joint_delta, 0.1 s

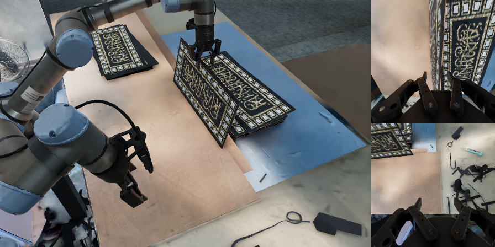R joints -65 -58 -121 -71 85 23, 384 -349 321, 35 6 -93, 1 -100 -6, 87. L joints -91 -141 -27 -104 80 -96, 801 145 261, -2 -18 -98, 100 5 -3, 59. Camera 355 -742 942, 26 64 -73, 93 -38 0

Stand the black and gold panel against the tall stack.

L498540474518504498502
